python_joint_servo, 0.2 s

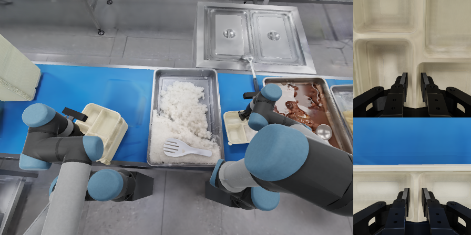R joints -204 -88 139 -140 -90 -32, 387 -333 45, 0 1 -100, 15 -99 -1, 16. L joints -174 -132 142 -99 -90 23, 186 464 171, 0 0 -100, -30 -95 0, 17. Camera 6 37 944, 37 1 -93, 6 -100 1
right.servo_j([-3.559, -1.538, 2.419, -2.449, -1.568, -0.566])
right.gripper.move(0.016)
left.servo_j([-3.042, -2.312, 2.477, -1.734, -1.570, 0.410])
left.gripper.move(0.017)

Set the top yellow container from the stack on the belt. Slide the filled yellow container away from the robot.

right.gripper.move(0.000)
left.servo_j([-3.042, -2.318, 2.470, -1.727, -1.570, 0.408])
left.gripper.move(0.000)
